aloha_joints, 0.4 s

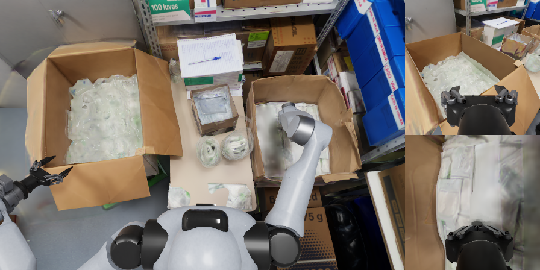R joints -146 -69 35 62 -27 34 -21, 504 -504 -55, -4 -44 -90, -5 90 -43, 0. L joints 126 -41 -110 -94 -38 25 75, 289 567 280, 69 -40 -60, -48 -88 4, 90. Camera 48 -5 1307, 33 2 -95, 1 -100 -2
[2.193, -0.713, -1.924, -1.644, -0.664, 0.430, 1.309, 1.00, -2.557, -1.211, 0.614, 1.082, -0.469, 0.587, -0.366, 0.00]

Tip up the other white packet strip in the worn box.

[2.193, -0.713, -1.924, -1.644, -0.664, 0.430, 1.309, 1.00, -2.559, -1.213, 0.587, 1.072, -0.466, 0.583, -0.339, 0.00]
